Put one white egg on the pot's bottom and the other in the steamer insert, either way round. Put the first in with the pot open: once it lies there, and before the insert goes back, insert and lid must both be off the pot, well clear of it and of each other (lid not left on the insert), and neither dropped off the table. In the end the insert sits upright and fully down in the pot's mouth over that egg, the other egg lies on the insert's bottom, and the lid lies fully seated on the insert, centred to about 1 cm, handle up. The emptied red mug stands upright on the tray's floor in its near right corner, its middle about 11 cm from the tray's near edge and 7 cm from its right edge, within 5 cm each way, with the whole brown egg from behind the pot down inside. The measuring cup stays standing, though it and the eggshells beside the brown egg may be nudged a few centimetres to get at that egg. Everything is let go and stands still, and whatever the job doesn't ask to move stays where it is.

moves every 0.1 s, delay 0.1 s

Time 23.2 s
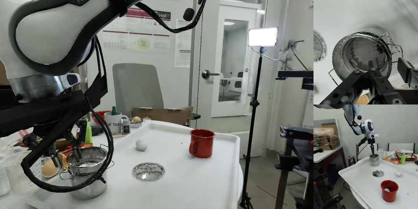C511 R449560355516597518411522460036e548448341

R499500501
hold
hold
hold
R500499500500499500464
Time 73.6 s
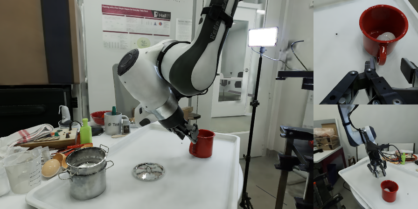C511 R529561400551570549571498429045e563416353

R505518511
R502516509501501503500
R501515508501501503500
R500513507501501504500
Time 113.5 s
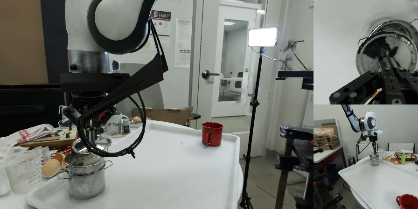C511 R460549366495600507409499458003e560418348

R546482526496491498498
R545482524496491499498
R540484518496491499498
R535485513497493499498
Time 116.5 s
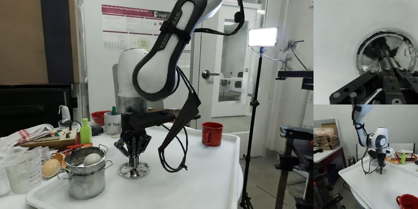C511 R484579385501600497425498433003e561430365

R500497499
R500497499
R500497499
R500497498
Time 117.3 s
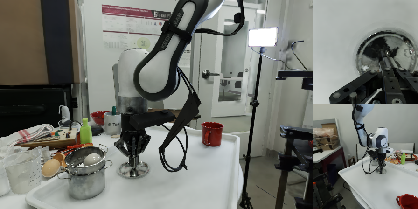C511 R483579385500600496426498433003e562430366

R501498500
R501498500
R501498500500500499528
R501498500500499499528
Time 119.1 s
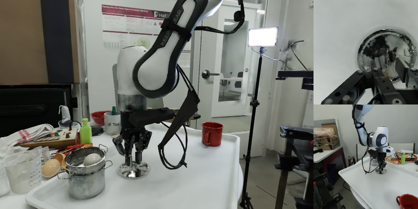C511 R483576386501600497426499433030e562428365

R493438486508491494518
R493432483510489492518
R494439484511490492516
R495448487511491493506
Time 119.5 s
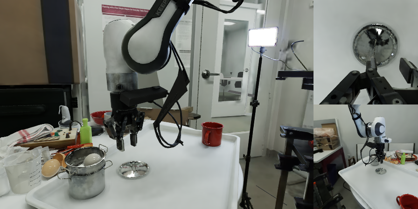C511 R479559382506600503432507427045e564420359

R494465489510492494500
R492479490508493495500
R483490485508493495500
R474496479509492495500
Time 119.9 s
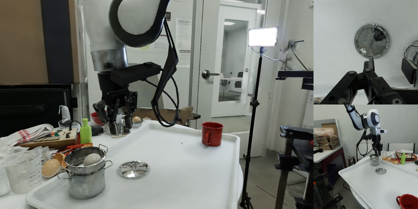C511 R477546376512598513440517422048e565413351

R472499478509493495500
R466505475509493495500
R465510475509492495500
R464513478509492495500
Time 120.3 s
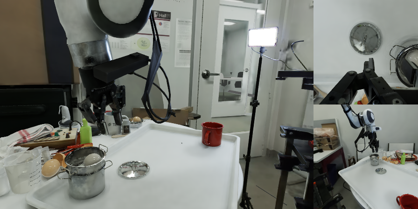C511 R471543368516596522447527419048e562415345

R470514485507494497500
R473517490507495497500
R477519494506496497500
R479519495505496498500
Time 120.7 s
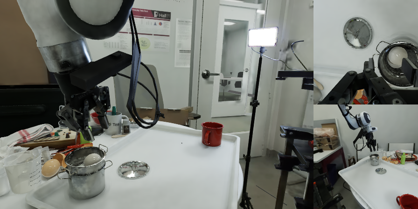C511 R464543361518594529454534418048e557421339

R480519495505496498500
R483518495504496498500
R486515497503497499500
R487515498503497499500
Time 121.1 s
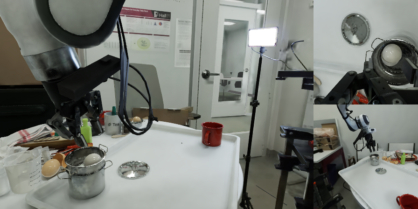C511 R461546359520592533458539418048e554427336

R488516500503497499500
R489517499503497499500
R489518498503497499500
R490516499502498499500
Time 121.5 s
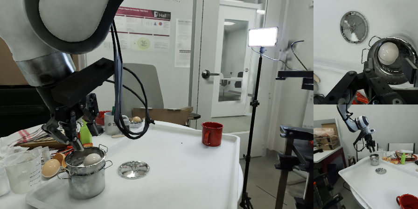C511 R460547358520591536460541418048e552430335

R492513500
R493511502
R494510502
R494509502
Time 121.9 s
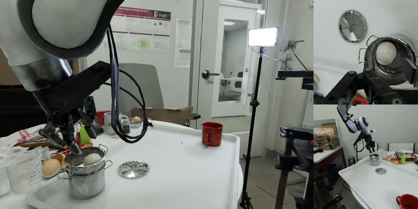C511 R459549357521591536460542418048e551432334

R494510501
R495509501
R496507501
R497504501
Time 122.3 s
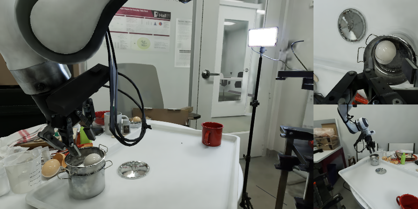C511 R458551357521591537460542419048e551434334

hold
hold
R500498500
R501498500
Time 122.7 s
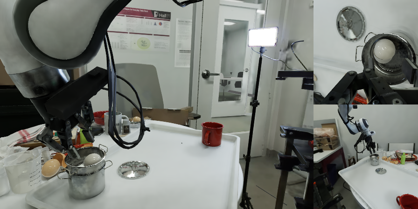C511 R457551358520590537461543418048e550435334

R502499499
R502499499
R502499499
R502499499
R502499499
R502499499
R503506502499500500500
R504512504497500500500
R505518507497500500500
R504522508496500501500
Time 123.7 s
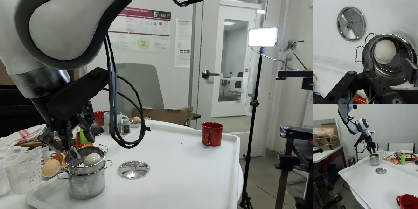C511 R458552358521590537462543418048e550436334

R502520507497500501500
R501520505497500501500
R500518503
R500517503
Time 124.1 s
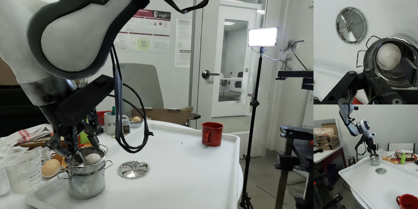C511 R459556360522591536462542418048e550437336

R499515503
R499514503
R499514504
R499515504
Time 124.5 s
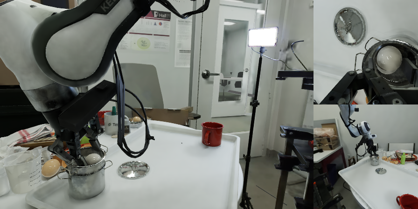C511 R460559361522591536462542417048e550438336

R499514504
R498511503
R498509502
R498507501
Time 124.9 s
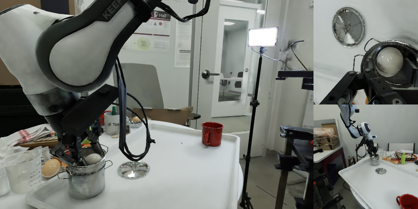C511 R460561362522591536462541417048e549439336

R497506501
R497506501
R498506501
R499505501
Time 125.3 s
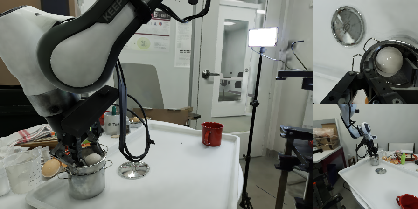C511 R460562362521591535462541417048e549439337

R499503500
hold
hold
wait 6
R500501499499500500460
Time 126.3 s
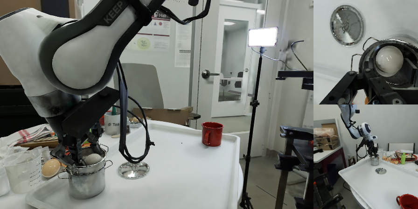C511 R460563362520591535462540417048e549440337

R500501499499500500460
R500501499499500500460
R500500499500500500461
R500500499500500500461
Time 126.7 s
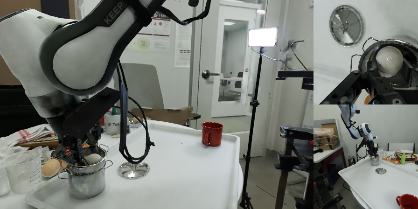C511 R460563362520592534462540417039e549440337

R500500499500500500461
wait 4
R499499499500502504490
R498498499500504508490
R497497499500506512490
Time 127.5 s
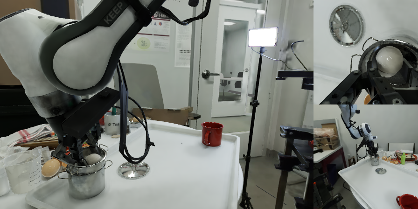C511 R459563362519592534461539417039e549439337

R500496500501508515490
R504494501502509516490
R506493502502509517490
R508493502503509517490
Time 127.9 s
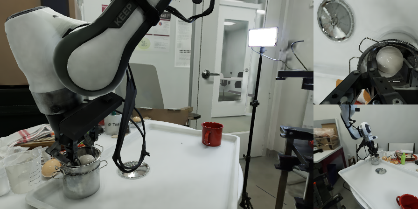C511 R455563361508594532451532419039e550436338

R510493502503510517490
R511493502503510517490
R511493502503510516490
R511493502503510516490
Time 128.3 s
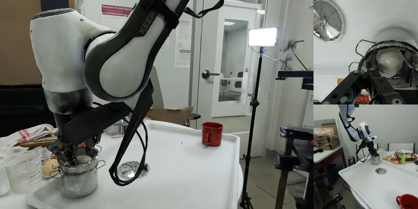C511 R454563362494595531440522423039e552431337

R511493502503510516490
R511493502503510516490
R511493502502510516490
R512493502502509514490
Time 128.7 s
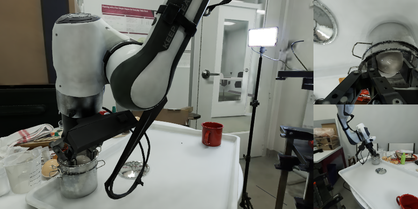C511 R453563362480592533431511428039e553429334

R512494503502508511490
R512493503501506507490
R511493503501504503490
R510493503501503502490
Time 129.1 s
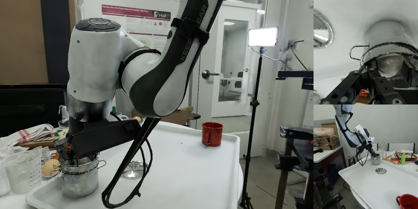C511 R453564361472590534426503432039e553428330

R509493503
R509493503
R509493502
R507493501
